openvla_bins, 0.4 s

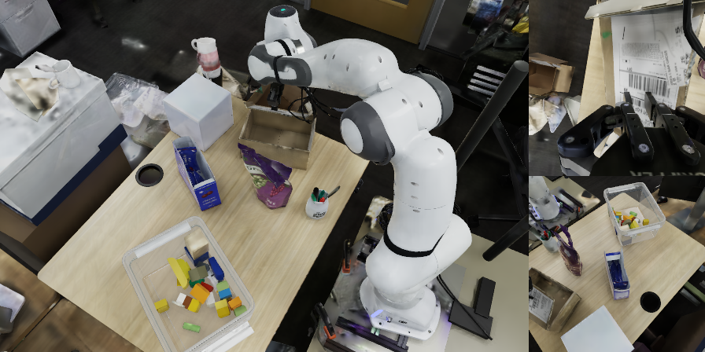R 39 -232 1328, -1 57 82, -29 79 -54, 24. Camera 1163, 0 -55 -83

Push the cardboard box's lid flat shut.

124 160 149 128 128 128 69
